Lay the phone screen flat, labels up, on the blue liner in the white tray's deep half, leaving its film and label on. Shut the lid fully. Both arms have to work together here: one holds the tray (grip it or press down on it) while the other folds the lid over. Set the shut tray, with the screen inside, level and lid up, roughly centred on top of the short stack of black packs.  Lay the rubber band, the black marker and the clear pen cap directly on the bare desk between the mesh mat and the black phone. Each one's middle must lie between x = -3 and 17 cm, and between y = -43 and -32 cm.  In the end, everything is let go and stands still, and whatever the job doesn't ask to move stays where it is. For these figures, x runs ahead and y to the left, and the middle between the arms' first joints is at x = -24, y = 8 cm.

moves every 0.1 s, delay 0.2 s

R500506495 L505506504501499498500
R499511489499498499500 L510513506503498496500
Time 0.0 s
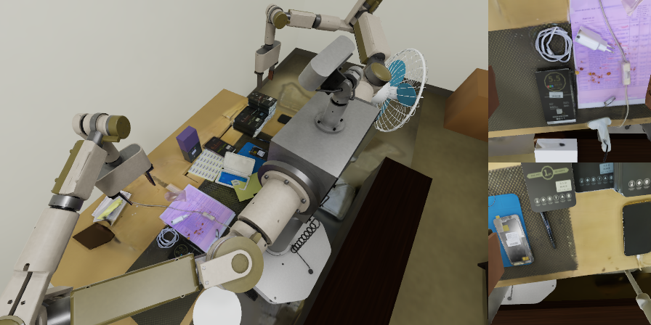C553 R523652491499600502564499577084 L409657338501600498562501578084

R499524479498496498500 L519525513505496493500
R499535471498496497500 L527535519507495490500
R500541465498495496500 L531540522509495489500
R500545462497494496500 L533543523509494488500
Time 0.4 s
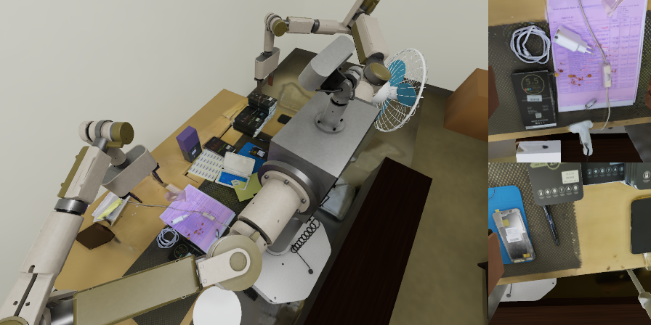C553 R523660486501600500563499578084 L415664344508600506559491580084

R500548460497494495500 L533544522508494487500
R500547461497495495500 L532543522508494487500
R500548459497494496500 L533544523509494487500
R501548459496494496500 L533544522509494488500
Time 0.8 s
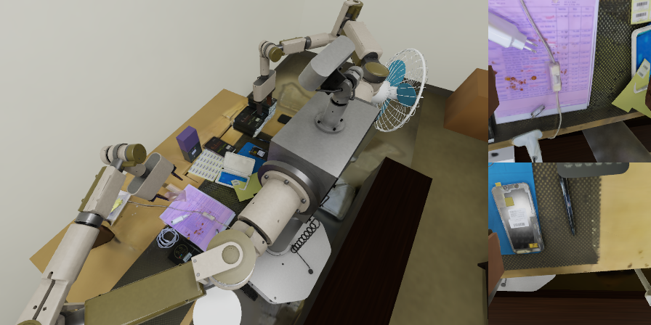C553 R523680470508600497557498582084 L428682356525594522548469582084

R501547460496494495500 L532542520508494489500
R501546461497495495500 L531539519507495489500
R500548465497495497500 L523530513505497491500
R501548471498496497500 L515519506502498494500
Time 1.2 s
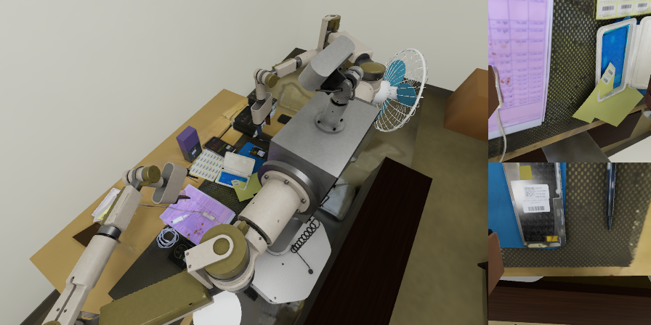C553 R523703451516598493550498587084 L443701369539583540531447579084

R503547479498497498500 L508509502501499497500
R504545485 L504503498
R503533493 L501501498
R502522496
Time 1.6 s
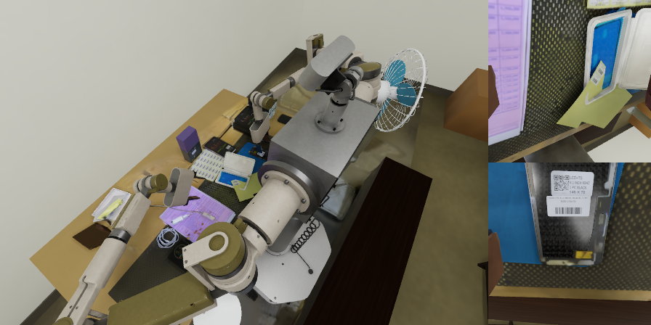C553 R524721442518598491547500588084 L447707371542580543527444578084

R500509498
hold
R498499500
R498499501
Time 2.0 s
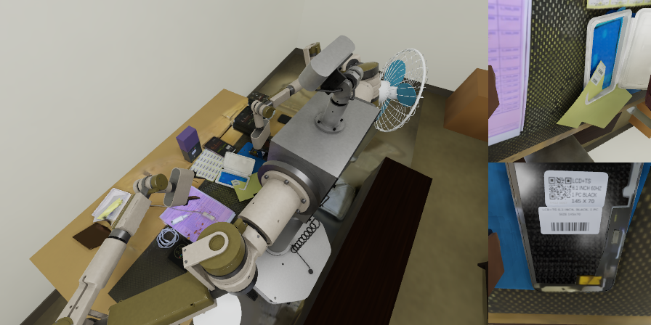C553 R525730441519598491547499588084 L447707371542580543527444578084

R498498501
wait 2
R499504500
R498508500
R498509501
R499510500
R499506500
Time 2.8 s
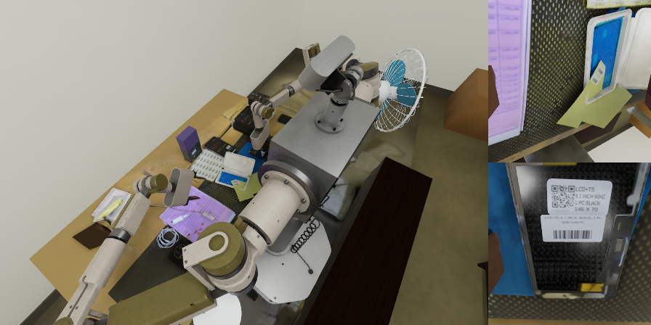C553 R524732441519598491546500589084 L447707371542580543527444578084

hold
hold
hold
R500500500500500499478
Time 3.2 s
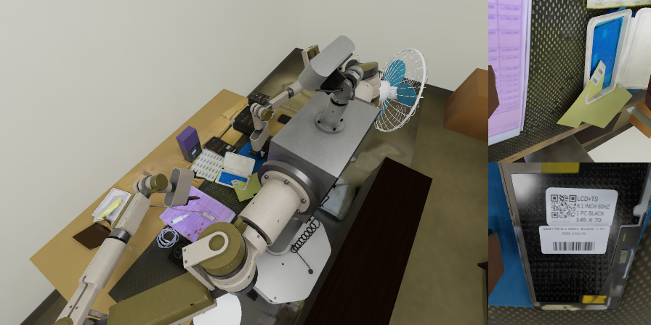C553 R524734441519598491546500589084 L447707371542580543527444578084

R500500500500500499478
R500500500500500500492
hold
hold
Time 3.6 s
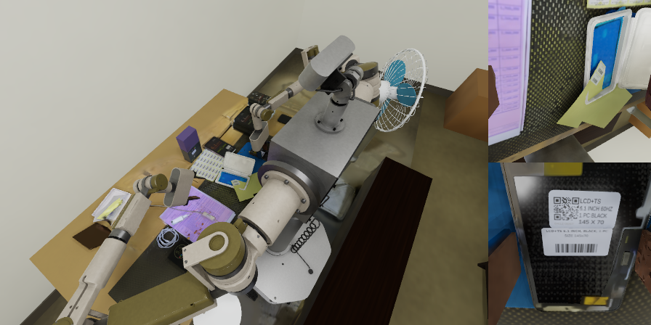C553 R524734441519598491546500589064 L447707371542580543527444578084

hold
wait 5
R500500500500500500516
R500500500500500500516
hold
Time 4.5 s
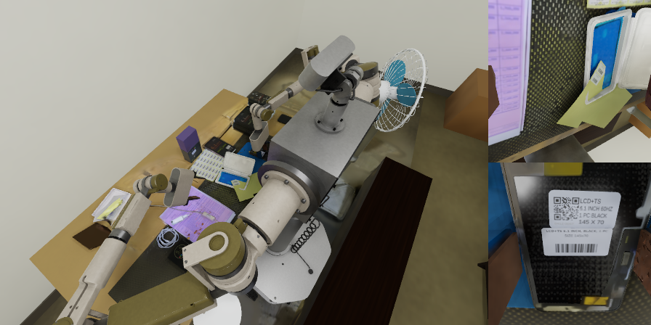C553 R524734441519598491546500589069 L447707371542580543527444578084

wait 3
R500501500
R501502500
R501502500
R501502501
hold
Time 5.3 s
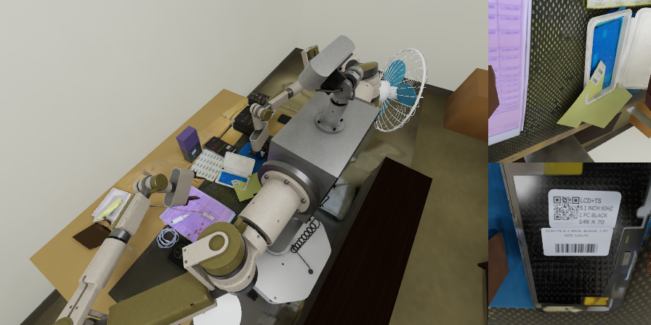C553 R524734441519598491546500589079 L447707371542580543527444578084

hold
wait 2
R500500500500500500483
R500500500500500500483
R500501500500500500493
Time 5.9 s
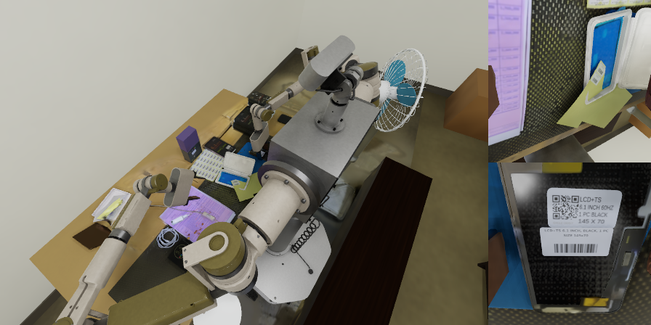C553 R524734441519598491546500589074 L447707371542580543527444578084

R500500500500500500493
R500500500500500500493
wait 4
R500501500500500500509
R500502500
hold
hold
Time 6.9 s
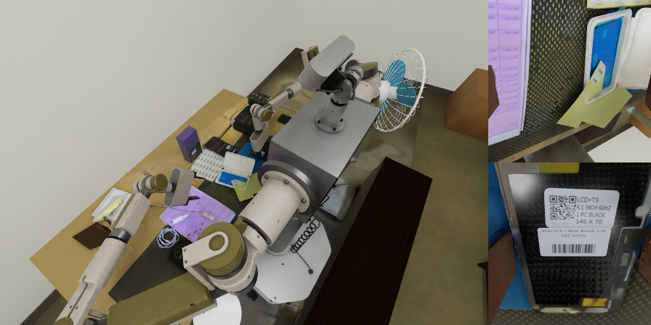C553 R524734441519598491546499589070 L447707371542580543527444578084

hold
hold
R500500500500500500490
hold
R500500500500500500493
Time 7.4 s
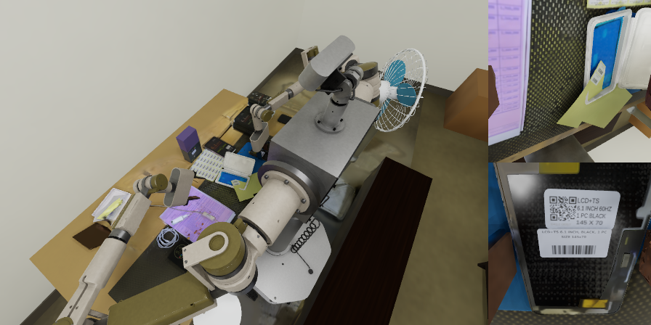C553 R524735441519598491546499589070 L447707371542580543527444578084

R500500500500500500493
R500500500500500500493
hold
hold
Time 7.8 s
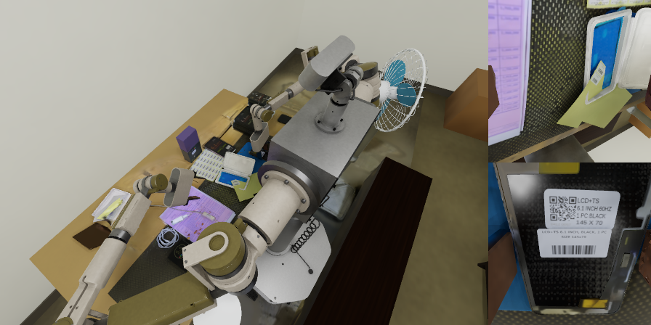C553 R524735441519598491546499589069 L447707371542580543527444578084

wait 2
R500493500
R500485499
R498470498
R496457497
R487457490501498501490
R480462483
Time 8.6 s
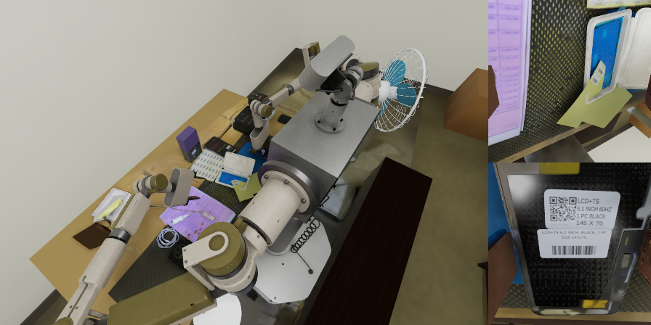C553 R524724439519598490546500589069 L447707371542580543527444578084

R471477472500497501504
R464491464500496500500
R462497459500496500490
R462498457500495501490
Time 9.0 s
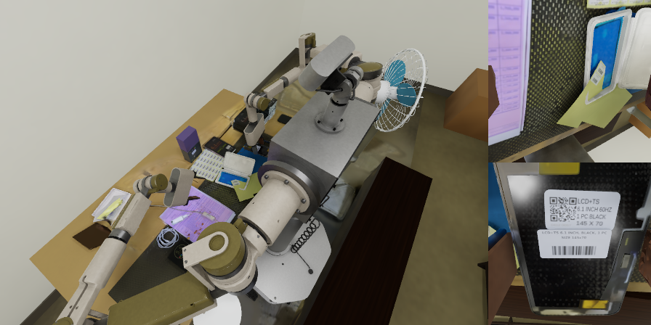C553 R512713429519598491543500590070 L447707371542580543527444578084

R461498456500495500490
R461498456500496500490
R462498457500496500490
R463498457500496500490
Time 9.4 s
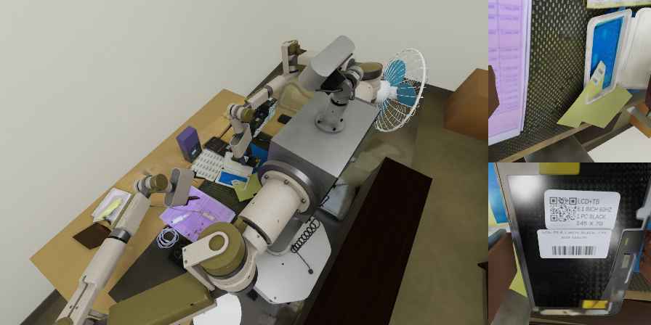C553 R498713414520598492538500592070 L447707371542580543527444578084

R471510466500496500490
R478521474
R490533485
R498540494499499500504
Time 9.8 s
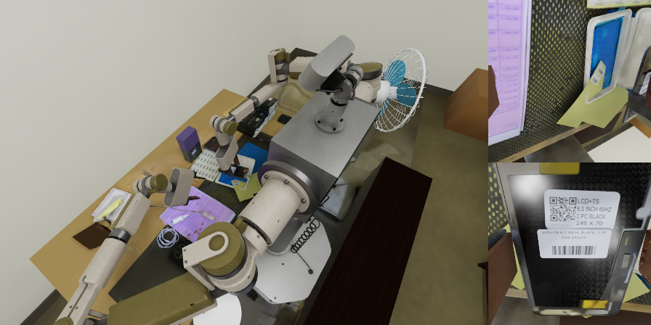C553 R482716398520598494533499594069 L447707371542580543527444578084

R501533498499500500490
R502522498500500500493
R502510499500500499494
R501503500500500499493
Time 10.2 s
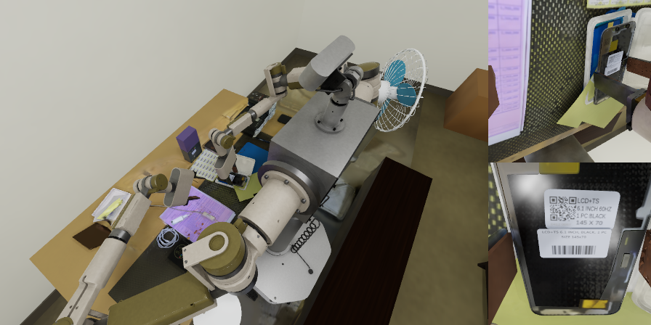C553 R482729397520598494532499595069 L447707371542580543527444578084

hold
hold
hold
R500501502
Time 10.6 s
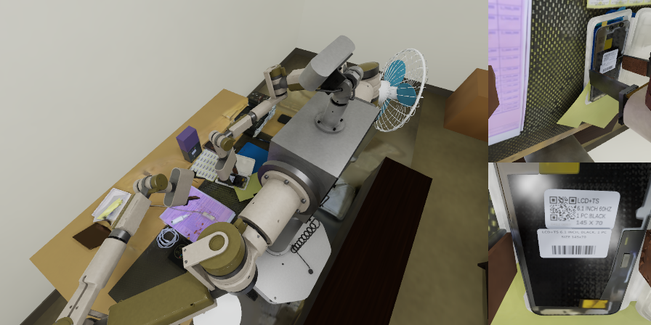C553 R482731397521598494532499595069 L447707371542580543527444578084

R500502503
R500503503
R500504501
R501502500
R501501500
hold
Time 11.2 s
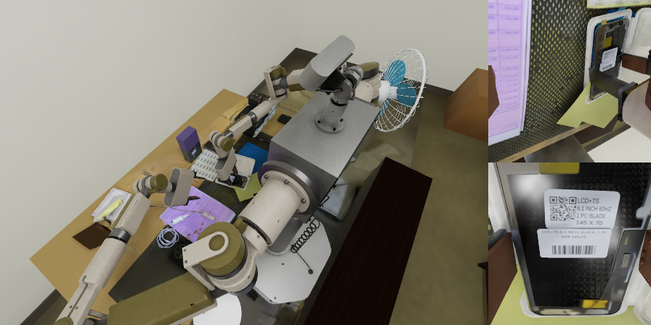C553 R482731397521598494532499595069 L447707371542580543527444578084

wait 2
R500500499500501500490
R500499498
R500499498500501500504
R500500498
R500500498500501500490
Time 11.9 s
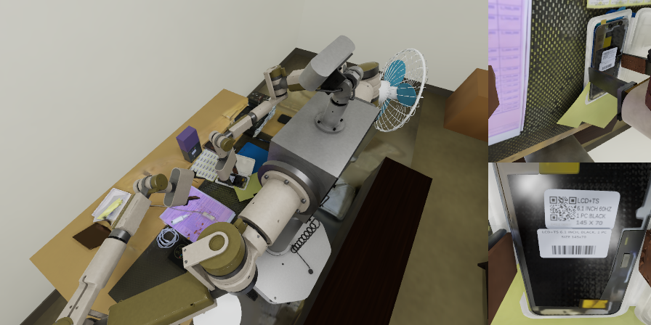C553 R482732397521598494533499594069 L447707371542580543527444578084

hold
R500500500500500500504
R499500500500500500490
R500500500500500500510
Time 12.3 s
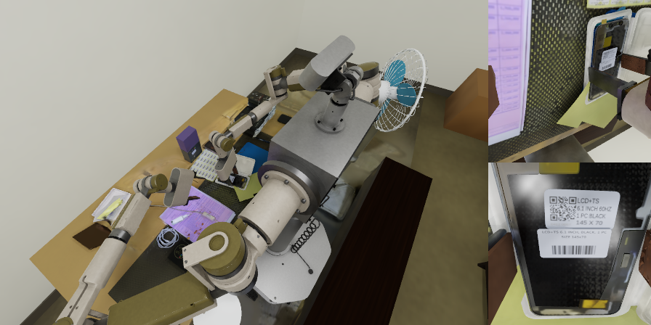C553 R482732397521598494534499594069 L447707371542580543527444578084

R500500500500500501511
hold
hold
hold
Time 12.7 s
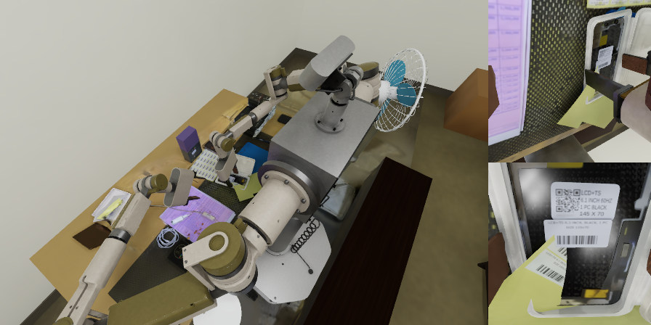C553 R482731396520598494533499594079 L447707371542580543527444578084

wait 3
R500494500
R500488500
R500486500
R499485501
R499491501
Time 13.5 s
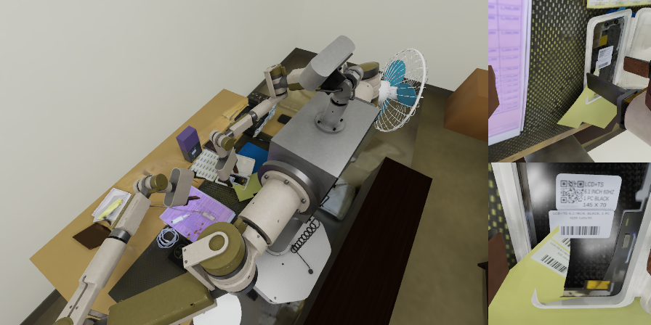C553 R482728395520598493533500594079 L447707371542580543527444578084

R499498500
hold
hold
R501493505498500503460 L500500500500500500460
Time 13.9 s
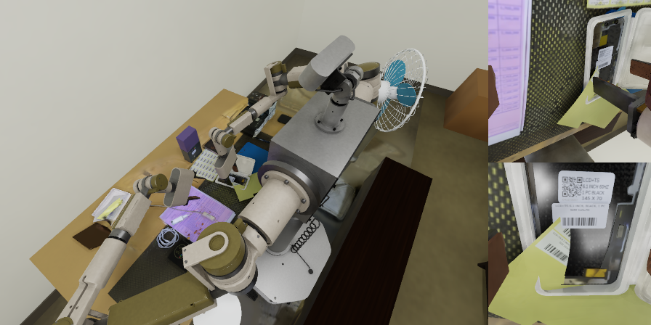C553 R482726396519598493533500594079 L447707371542580543527444578084

R502486509497500507460 L500500500500500500460
R505475523494501515460 L500500500500500500460
R508467531490501520460 L500500500500500500460
R513476548487501515472 L507504503500500500467
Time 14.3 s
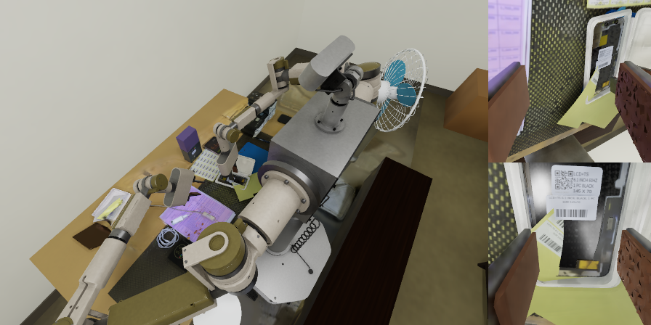C553 R483720398507599486533511594028 L447707371542580543527444578034

R517488557485501510493 L514508506500500500485
R518496557485502507500 L529515511500500499500
R517499556485502505500 L540521515500501498500
R514509544487502504500 L547525517500502497500
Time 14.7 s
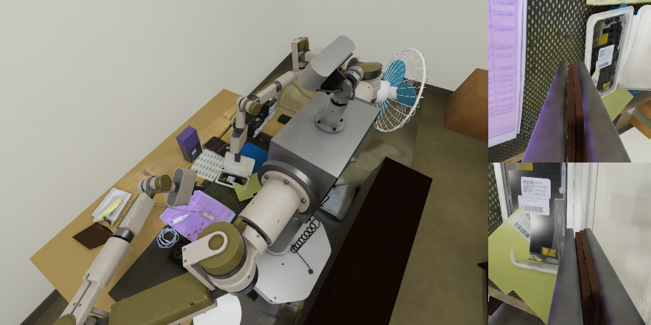C553 R489713419490593465529536589000 L452710373542580543527444578000

R509516530488502504500 L551526519500501497500
R504528509491501502500 L544526521501499501500
R499538494494501501500 L538528524502497504500
R498531489496500501500 L523521519502496506500
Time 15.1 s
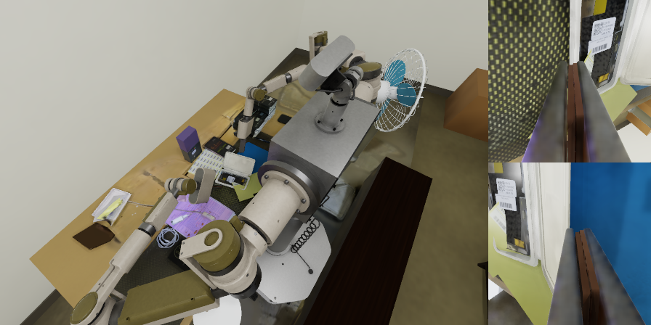C553 R493719432483585450527553581000 L471721382543579544526443578000

R500521490497500500500 L513514514502496506500
R500511495 L506508508501498503500
R501503498 L504502501
hold
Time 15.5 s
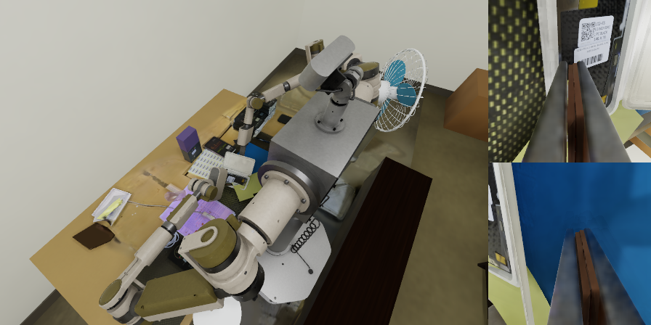C553 R492728428482582446527557578000 L478728388535580548526443578000

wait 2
L501504503500501499500
L502507506500503498500
L501508505499502498500
L501507503499501498500
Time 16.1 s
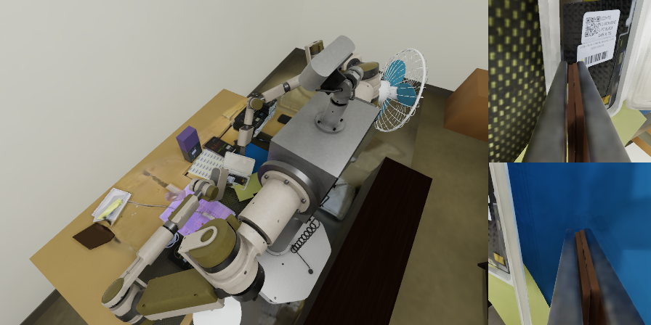C553 R492729428483582446527557578000 L479730389537580547526443578000

R498496495 L501505501
R496492489 L500504500
R494485485 L500502500
R494480482
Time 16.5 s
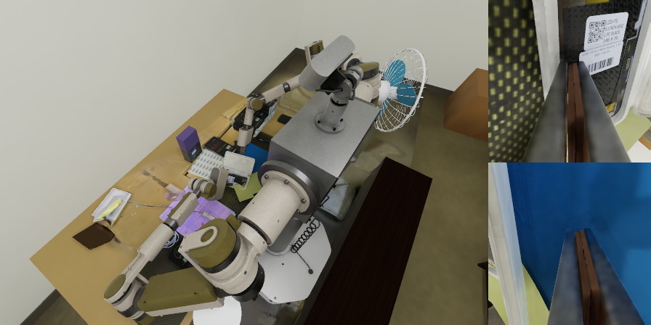C553 R492728427483582446527557578000 L479731390539580546526442578000

R493481480
R493483479
R492486476
R491489474
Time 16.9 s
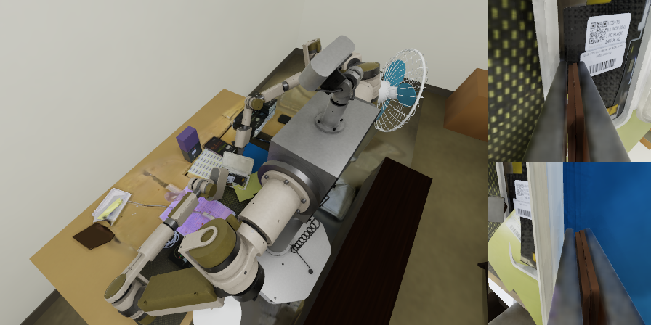C553 R489721418482582446528557577000 L479732390539580546526442577000

R491495473
R491500472
R492506473
R493510475
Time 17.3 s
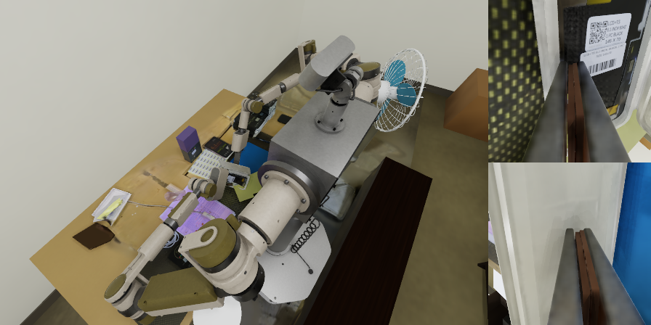C553 R485717408482582446527557578000 L479732390539580546526442577000

R495512479
R496513482
R497511488 L500497499501499502500
R498510491 L500494499501499503500
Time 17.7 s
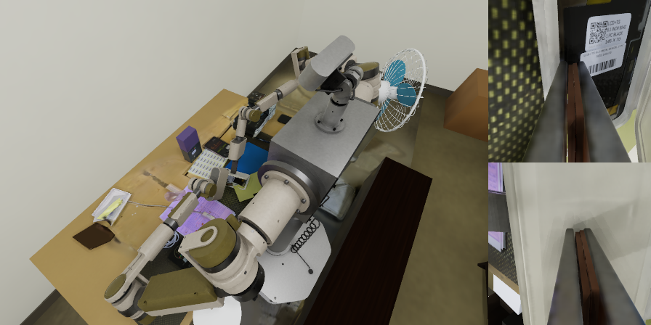C553 R482722398482583446526556578000 L479732390539580546526442577000

R498508494 L498495491499500501500
R499506496 L494496484498500501500
R499508496 L494497483498500500500
R499511495 L495497485497501498500
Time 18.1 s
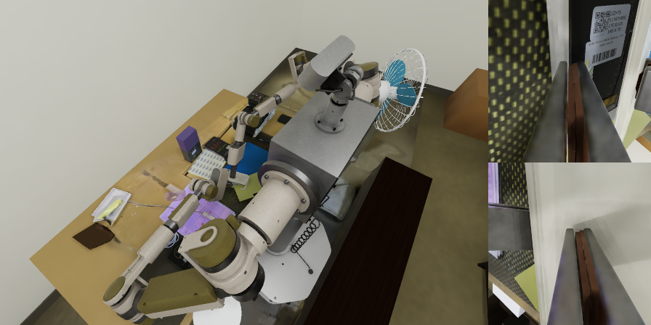C553 R481725395482583446527557578000 L478730386537581545527444578000

R499512495 L496498492
R499511495 L498499499
R500509497
R501506499
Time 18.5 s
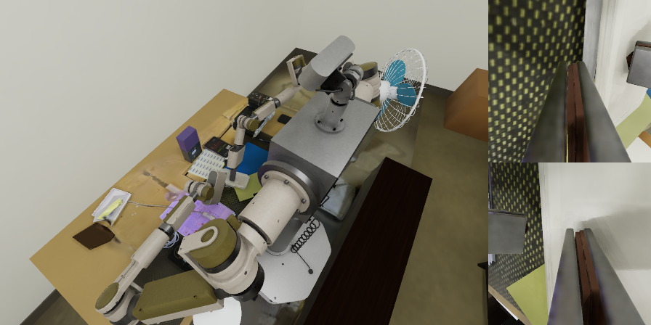C553 R480730394482583446527556578000 L477729382538582543527446580000

R500503500
hold
R501494501
R501488502
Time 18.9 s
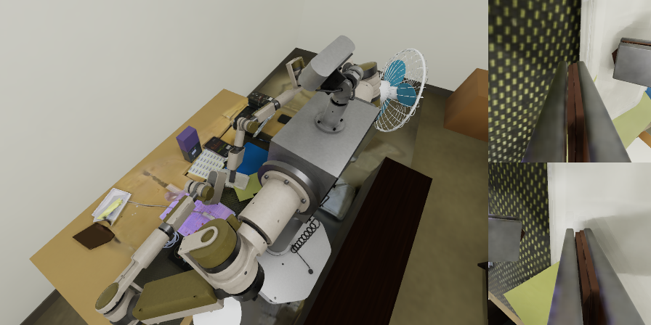C553 R480731393482582446527557577000 L477729382538582543527446580000

R504488512502499500500
R507490523504500499500
R505494522503501499500
R504497517502500499500
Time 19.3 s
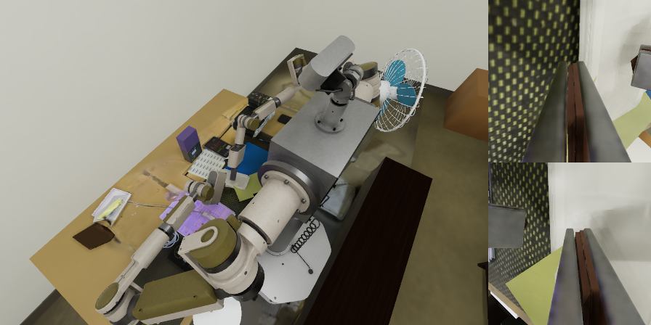C553 R482727397483584448527555579000 L477729383538582543527446580000

R503499509
R500500503
hold
hold
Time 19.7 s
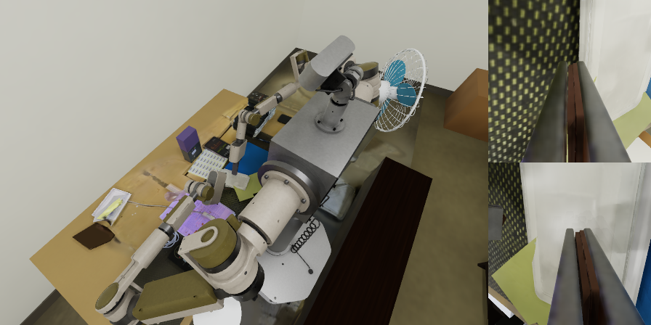C553 R483727402484585449528553580000 L477729383538582543527446580000

R502500505502501501532 L501500501500500501532
R504500511504502501532 L501500502500499502532
R504506514505503501515 L502500505499498504516
R504512515506503502500 L504499507498498506500
R503513507503501501500 L506499509498499506500
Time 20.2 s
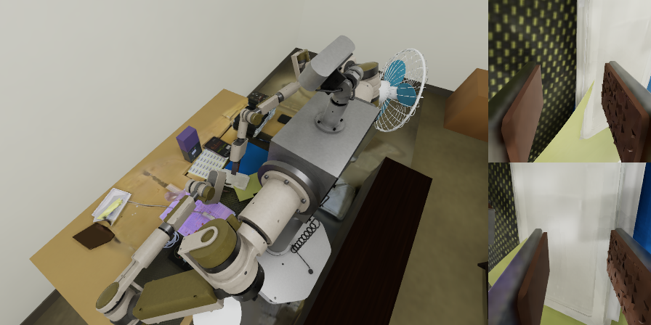C553 R484727406481587455529549582032 L476729383534584543528447580033

R501512500 L506500510498498506500
R500507499 L505503508498498504500
R501502499 L505506506499500502500
L502506504
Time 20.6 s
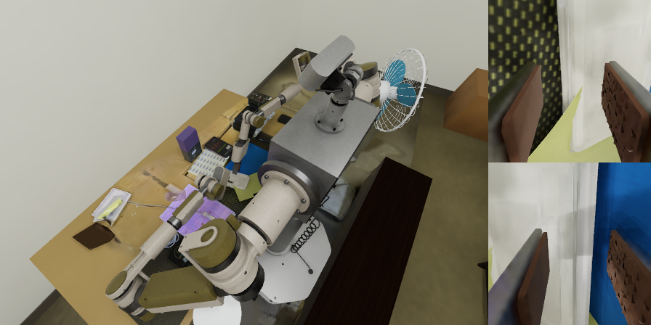C553 R485731408480588458529547583032 L478729386527587541530452583033

L501504502
L501502501
hold
hold
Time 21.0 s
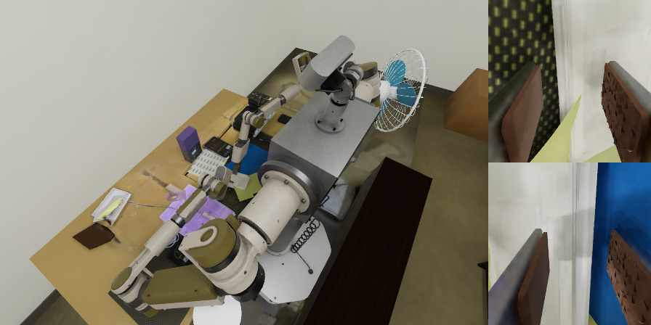C553 R485732408480588458529547583032 L479732388526588540530453583033

hold
R499500499500500500495 L500500502500499500495
R499501497500500500495 L501501504500499500495
R499501496500500500495 L502502505500499500495
R498501495500500500495 L503502505500499500495
R498501495500500500495 L503502504500499500495
